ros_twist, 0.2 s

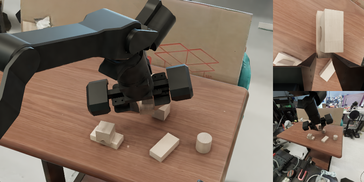R 548 -95 68, 39 -2 -92, 45 -87 21, 28. Camera 24 -326 615, 68 32 -66, 43 -90 0

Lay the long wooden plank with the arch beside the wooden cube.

twist: {linear: {x: 0.018, y: -0.005, z: -0.010}, angular: {x: 0.00, y: 0.02, z: -0.69}}
gripper: {position: 0.024}
